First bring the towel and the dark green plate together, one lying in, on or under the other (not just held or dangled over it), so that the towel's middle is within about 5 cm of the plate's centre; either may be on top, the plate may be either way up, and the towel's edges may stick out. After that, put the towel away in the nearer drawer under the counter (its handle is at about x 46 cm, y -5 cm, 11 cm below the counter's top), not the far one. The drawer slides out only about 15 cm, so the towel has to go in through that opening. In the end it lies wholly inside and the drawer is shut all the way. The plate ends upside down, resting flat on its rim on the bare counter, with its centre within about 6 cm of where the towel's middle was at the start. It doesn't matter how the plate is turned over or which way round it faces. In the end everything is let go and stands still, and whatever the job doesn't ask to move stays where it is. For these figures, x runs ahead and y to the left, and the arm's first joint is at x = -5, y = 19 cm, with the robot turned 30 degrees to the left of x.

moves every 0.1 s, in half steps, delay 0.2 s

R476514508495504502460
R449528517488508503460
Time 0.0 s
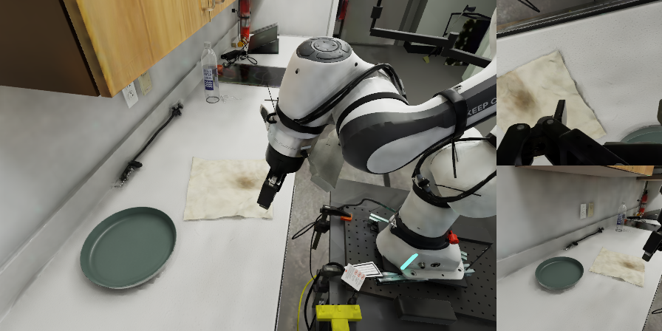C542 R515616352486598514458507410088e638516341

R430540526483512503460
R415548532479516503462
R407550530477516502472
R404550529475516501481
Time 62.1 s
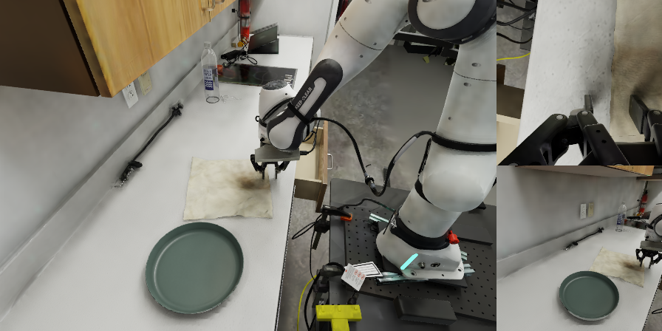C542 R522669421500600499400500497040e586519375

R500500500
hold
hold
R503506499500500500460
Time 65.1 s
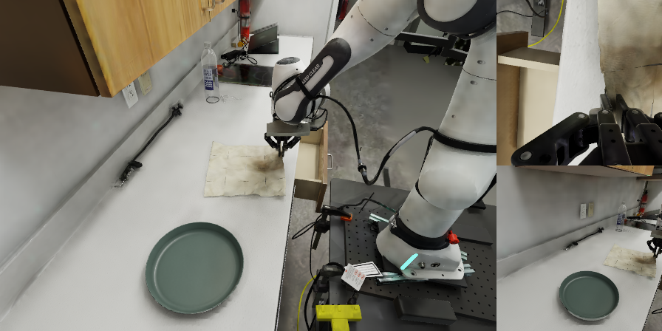C542 R534659442502600501400502506009e593517376

R522478587498504504492
R518480573
R520482577496502505492
R521480579496502505492
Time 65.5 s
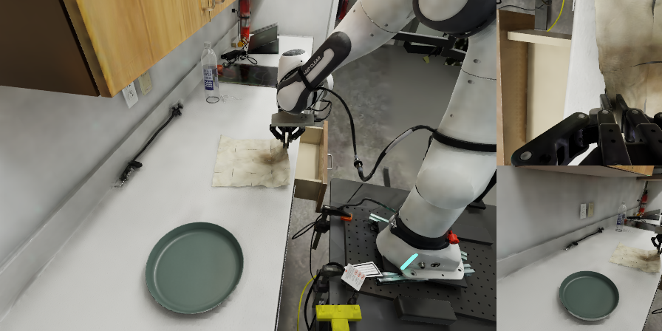C542 R539656452502600501400502509009e594518378

R525478590497504505492
R517480575497502505492
R518482578497502505492
R519482580497502505492
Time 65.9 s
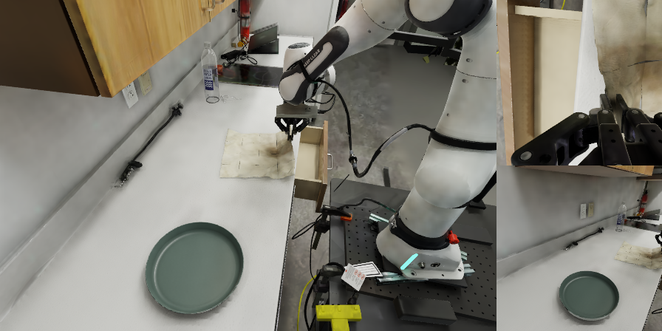C542 R545655462503600501401502513009e594519381

R522478591497504505492
R517482575
R520480579497502505492
R523480580497502505492
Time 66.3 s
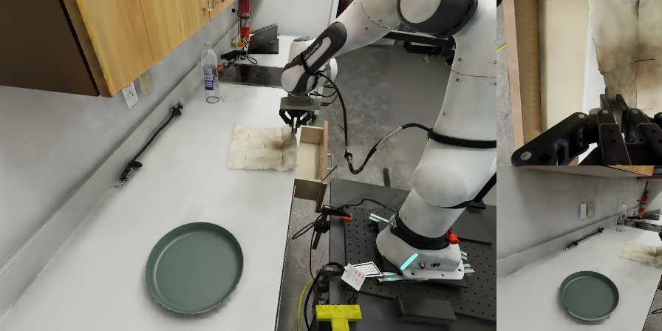C542 R550653472503600501401502516009e594521385

R528478589497502505492
R540474591497502505492
R549472586497502505492
R544474570497502505492
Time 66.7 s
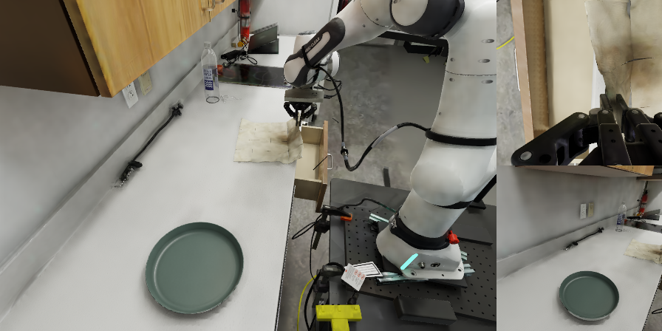C542 R555651482503600500402503520009e594522389

R551472556499500506492
R558468541499500506492
R549470531499498506492
R557466515498498508492
